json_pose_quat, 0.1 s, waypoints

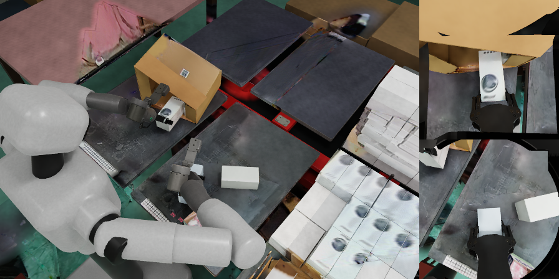R 376 -101 53, 46 25 -85, 48 -88 0, 58. L 491 178 61, 55 13 -83, 24 -97 0, 61. Camera -46 -560 1176, 43 38 -82, 67 -75 0
{"right": {"position": [0.376, -0.101, 0.053], "rotation": [0.067, -0.933, -0.237, -0.261], "gripper": 0.058}, "left": {"position": [0.491, 0.178, 0.061], "rotation": [0.034, -0.948, -0.118, -0.293], "gripper": 0.061}}

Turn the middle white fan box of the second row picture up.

{"right": {"position": [0.375, -0.101, 0.053], "rotation": [0.067, -0.932, -0.240, -0.264], "gripper": 0.018}, "left": {"position": [0.499, 0.177, 0.059], "rotation": [0.033, -0.950, -0.105, -0.293], "gripper": 0.020}}
